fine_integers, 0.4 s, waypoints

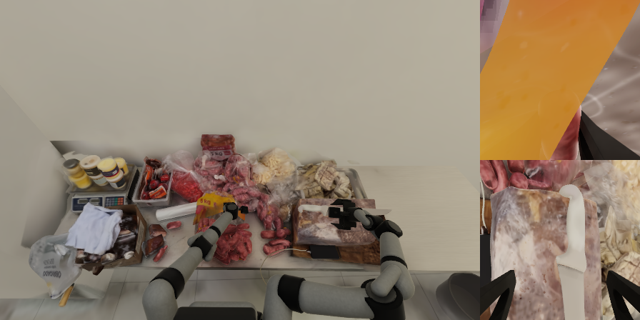R 432 -464 322, 46 41 -78, 88 -8 48, 80. L 581 38 22, 13 12 -98, -99 -10 -14, 30. Camera -69 -68 1206, 69 3 -73, 2 -100 -2
43248,-46429,32236,20312,21019,10138,7980,58150,3777,2166,-22075,19812,-200,2978

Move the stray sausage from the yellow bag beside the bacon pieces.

43259,-46409,32248,20314,21015,10154,8027,56943,4041,12258,-22040,19818,-252,2704
